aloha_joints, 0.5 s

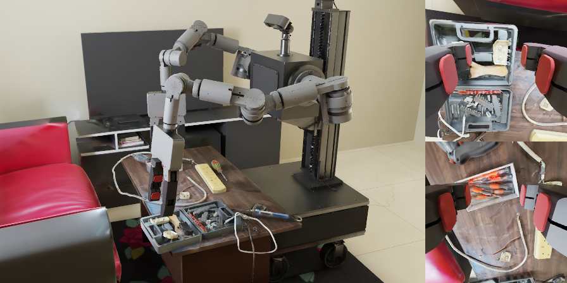R joints 17 87 136 60 130 -66 -40, 474 -245 108, -1 -1 -100, -99 17 1, 106. L joints -166 -101 137 -31 -39 91 -40, 637 272 99, 15 -2 -99, 10 -99 3, 106. Camera 936 1683 870, -32 -88 -34, -94 34 0
[-2.893, -1.755, 2.384, -0.533, -0.685, 1.581, -0.702, 1.00, 0.302, 1.523, 2.374, 1.040, 2.271, -1.153, -0.690, 1.00]

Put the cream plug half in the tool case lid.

[-2.889, -1.776, 2.390, -0.545, -0.688, 1.588, -0.801, 1.00, 0.302, 1.523, 2.374, 1.040, 2.271, -1.153, -0.690, 1.00]
